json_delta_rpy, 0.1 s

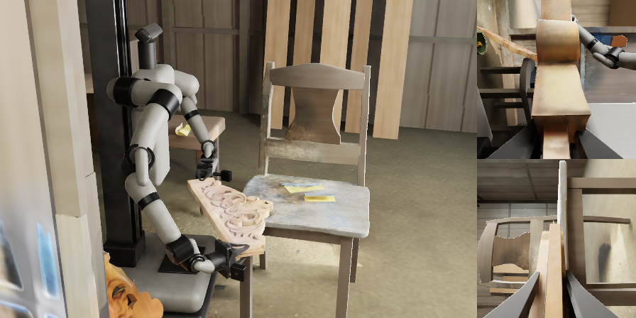R 360 -389 12, 75 66 0, 0 0 -100, 22. L 144 115 10, 2 -100 0, 0 0 100, 22. Camera 479 -1818 827, -9 93 -34, 100 10 0

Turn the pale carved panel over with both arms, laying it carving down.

{"right": {"position": {"x": -1.4, "y": -0.9, "z": 0.5}, "rotation": {"roll": 0.1, "pitch": -0.1, "yaw": 0.0}, "grip": 0.00}, "left": {"grip": 0.00}}
